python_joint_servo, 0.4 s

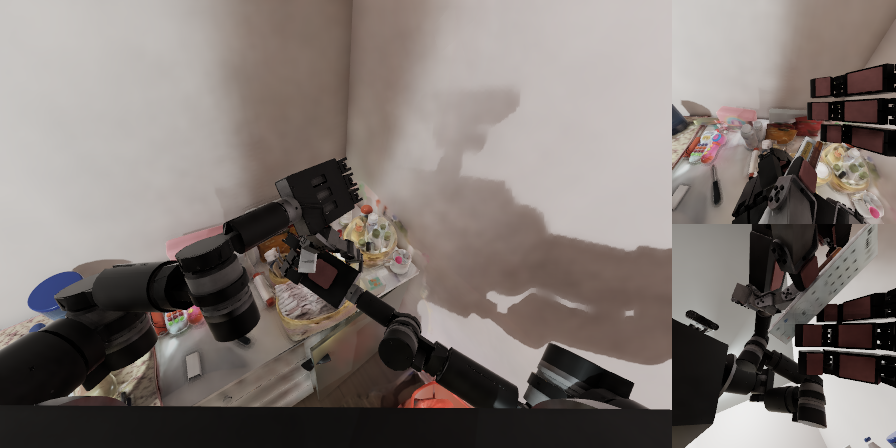R joints 131 -95 -152 -66 -108 3 -71, 508 61 367, 66 15 74, -20 98 -3, 14, tips -25 91 162, -23 132 159, -38 118 106, -36 140 84. L joints 28 97 -13 -101 2 69 -12, 558 53 407, 11 -36 -93, -99 -1 -11, 39, tips -22 -98 158, -18 -148 162, -38 -156 129, -37 -175 102. Torso joints 26. Base. Camera 111 -2 862, 68 -1 -73, 0 -100 1
right.servo_j([2.286, -1.651, -2.649, -1.155, -1.887, 0.054, -1.237])
right.gripper.move(0.014)
right.move_thumb(-0.025, 0.091, 0.162)
right.move_index(-0.023, 0.132, 0.159)
right.move_middle(-0.038, 0.118, 0.106)
right.move_ring(-0.036, 0.140, 0.084)
left.servo_j([0.482, 1.699, -0.234, -1.764, 0.038, 1.203, -0.206])
left.gripper.move(0.039)
left.move_thumb(-0.022, -0.098, 0.158)
left.move_index(-0.018, -0.148, 0.162)
left.move_middle(-0.038, -0.156, 0.129)
left.move_ring(-0.037, -0.175, 0.102)
torso.move(0.026)
base.move(0.000, 0.000, 0.000)

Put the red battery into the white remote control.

right.gripper.move(0.012)
right.move_index(-0.023, 0.132, 0.160)
right.move_middle(-0.038, 0.117, 0.105)
right.move_ring(-0.036, 0.139, 0.083)
left.servo_j([0.486, 1.697, -0.232, -1.760, 0.042, 1.196, -0.207])
left.gripper.move(0.038)
left.move_middle(-0.038, -0.157, 0.129)
